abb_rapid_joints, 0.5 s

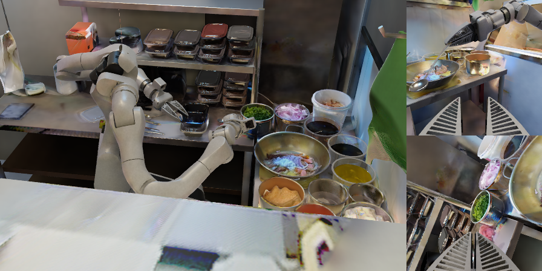R joints -63 -53 -6 -125 139 -44 -32, 470 13 251, 40 85 -35, 24 -47 -85, 3. L joints 151 16 -44 -146 -33 -6 -57, 228 168 192, 60 -75 -28, -78 -62 -1, 39. Camera 105 -1482 1219, 11 82 -56, 99 -13 0
T_ROB_R: MoveAbsJ [-62.6,-53.1,-6.3,-125.0,139.2,-44.3,-31.9], vmax, fine, tool0;
T_ROB_R: g_MoveTo 3.5;
T_ROB_L: MoveAbsJ [150.6,16.4,-43.7,-146.3,-33.1,-6.2,-57.1], vmax, fine, tool0;
T_ROB_L: g_MoveTo 38.5;

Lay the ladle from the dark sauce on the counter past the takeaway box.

T_ROB_R: MoveAbsJ [-63.6,-57.2,-4.6,-127.3,144.1,-50.5,-31.2], vmax, fine, tool0;
T_ROB_R: g_MoveTo 0.0;
T_ROB_L: MoveAbsJ [143.9,22.6,-42.1,-146.7,-34.5,-1.8,-54.4], vmax, fine, tool0;
T_ROB_L: g_MoveTo 39.5;
